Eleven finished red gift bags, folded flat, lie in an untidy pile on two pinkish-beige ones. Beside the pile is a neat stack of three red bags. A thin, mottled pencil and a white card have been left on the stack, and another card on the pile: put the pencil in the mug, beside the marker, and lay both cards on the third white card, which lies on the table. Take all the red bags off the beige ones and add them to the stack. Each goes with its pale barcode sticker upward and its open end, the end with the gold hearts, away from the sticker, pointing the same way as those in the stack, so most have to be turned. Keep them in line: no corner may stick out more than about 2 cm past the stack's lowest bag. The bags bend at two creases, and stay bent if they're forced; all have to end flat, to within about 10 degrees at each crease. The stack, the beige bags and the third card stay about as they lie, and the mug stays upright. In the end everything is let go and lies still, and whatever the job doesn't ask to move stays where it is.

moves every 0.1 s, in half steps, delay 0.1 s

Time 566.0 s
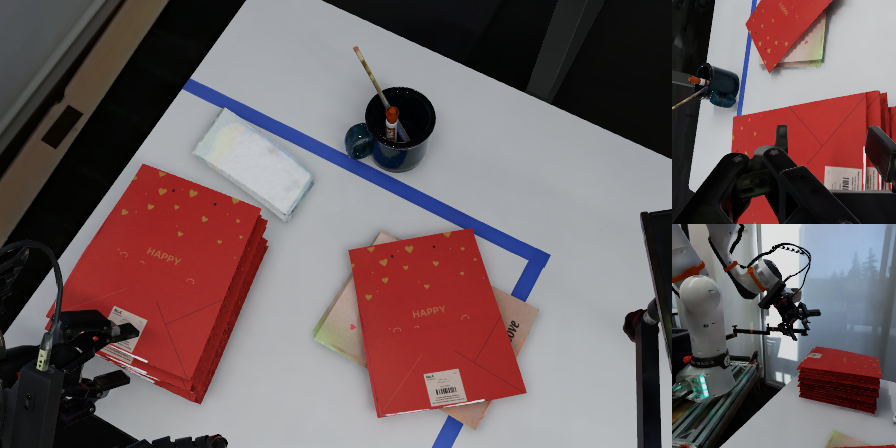C566 R439758323568561541476571434061e454642224

R553474533508532502500
R565478543512538502500
R573486547514540502500
R569492547514538500500
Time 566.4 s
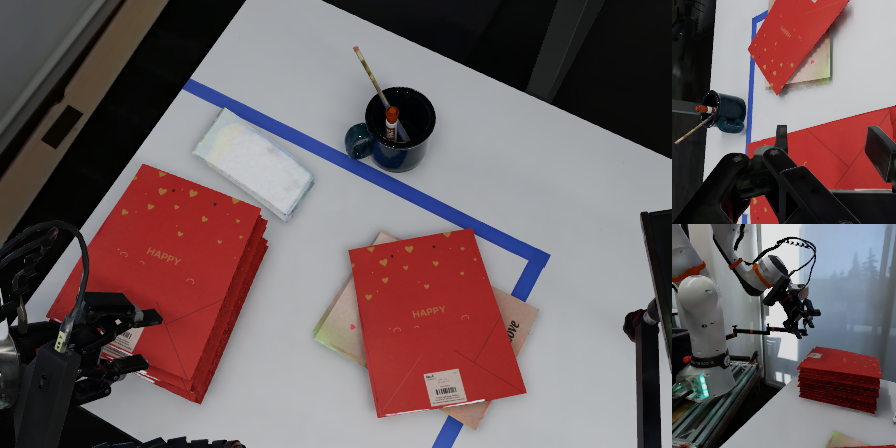C566 R447754326572561532466572440061e453641225

R575496553514538500500
R579498556516540500500
R573500555516536498500
R577502556516538498500
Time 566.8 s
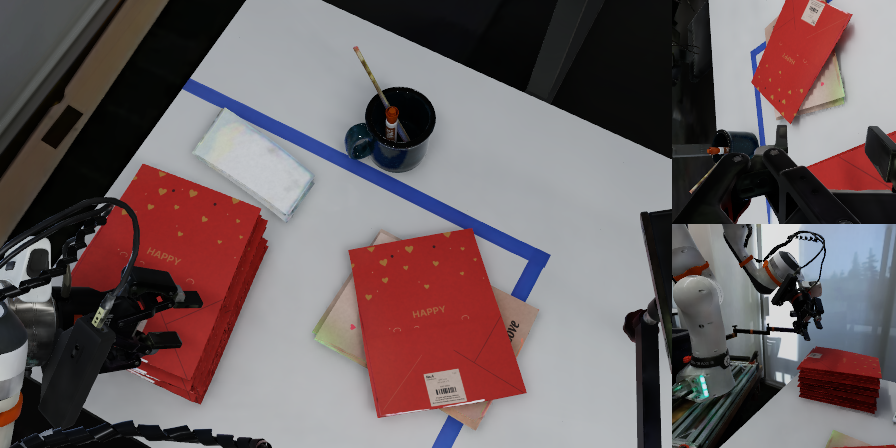C566 R459753332577561519453574452061e450640233

R579504558516540498500
R573504555516536498500
R577508556516538496500
R579510558516540496500
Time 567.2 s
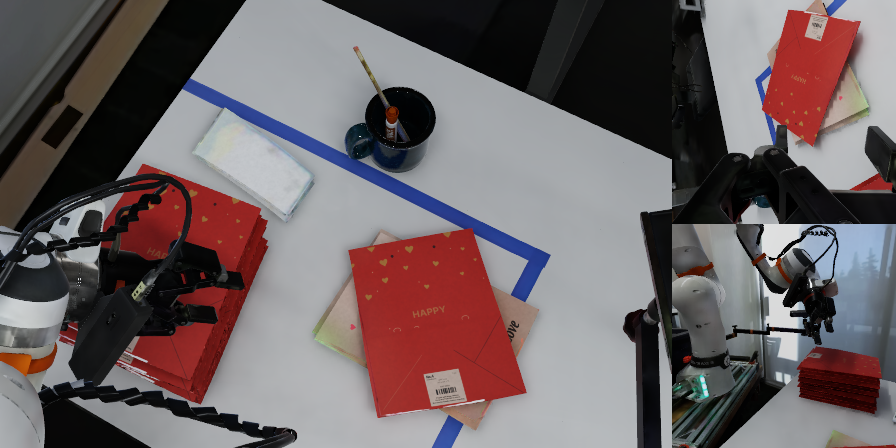C566 R469752338579561509445576464061e448639241

R573510555514536496500
R577514558514538496500
R581516560516540496500
R575516557516536496500
